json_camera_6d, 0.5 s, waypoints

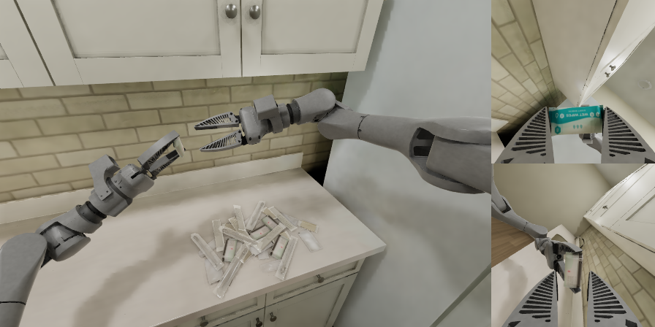R -117 -70 540, -96 27 -4, -27 -93 23, 56. L -190 -55 551, 69 -67 29, 13 -28 -95, 96. Base. Camera 651, -1 -86 -51
{"right": {"position": [-0.117, -0.070, 0.540], "rotation": [-0.025, -0.234, -0.972, -0.273, -0.934, 0.232], "gripper": 0.056}, "left": {"position": [-0.190, -0.055, 0.551], "rotation": [-0.714, -0.692, 0.105, 0.130, -0.278, -0.952], "gripper": 0.096}, "base": [0.000, 0.000, 0.000]}

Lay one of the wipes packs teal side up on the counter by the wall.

{"right": {"position": [-0.117, -0.072, 0.540], "rotation": [-0.029, -0.232, -0.972, -0.277, -0.933, 0.231], "gripper": 0.058}, "left": {"position": [-0.190, -0.057, 0.549], "rotation": [-0.712, -0.694, 0.107, 0.135, -0.285, -0.949], "gripper": 0.090}, "base": [0.000, 0.000, 0.000]}
